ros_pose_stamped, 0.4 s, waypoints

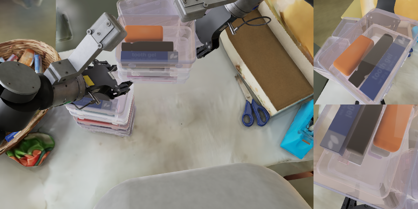R 430 -108 339, 0 51 -86, 98 16 10, 40. L 381 65 340, 37 -55 -74, -88 -46 -10, 43. Camera 105 34 897, 33 -6 -94, -19 -98 0
right_pose: {position: {x: 0.4300, y: -0.1081, z: 0.3394}, orientation: {x: -0.615, y: -0.743, z: -0.204, w: 0.167}}
right_gripper: {position: 0.0398}
left_pose: {position: {x: 0.3813, y: 0.0652, z: 0.3396}, orientation: {x: 0.788, y: -0.501, z: 0.328, w: 0.143}}
left_gripper: {position: 0.0427}

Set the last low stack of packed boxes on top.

right_pose: {position: {x: 0.4161, y: -0.0426, z: 0.3589}, orientation: {x: -0.605, y: -0.749, z: -0.209, w: 0.170}}
right_gripper: {position: 0.0365}
left_pose: {position: {x: 0.3792, y: 0.1209, z: 0.3581}, orientation: {x: 0.770, y: -0.525, z: 0.327, w: 0.158}}
left_gripper: {position: 0.0320}
